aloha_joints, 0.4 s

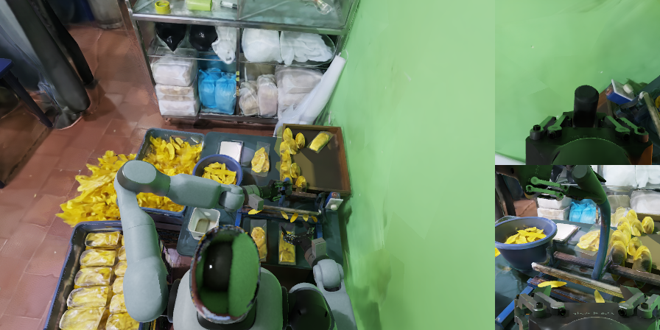R joints -103 61 50 136 30 -34 -14, 378 -229 244, 80 34 -50, 36 -93 -5, 95. L joints -43 -69 94 -105 -43 8 -16, 503 -210 348, 44 -82 -37, -59 5 -81, 29. Camera -105 -36 1387, 56 2 -83, 7 -100 3
[-0.753, -1.198, 1.636, -1.840, -0.751, 0.147, -0.286, 0.28, -1.794, 1.061, 0.868, 2.373, 0.526, -0.589, -0.250, 0.92]

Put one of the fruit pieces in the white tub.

[-0.761, -1.201, 1.617, -1.791, -0.791, 0.115, -0.216, 0.00, -1.469, 1.007, 0.529, 2.269, 0.557, -0.609, -0.116, 0.85]
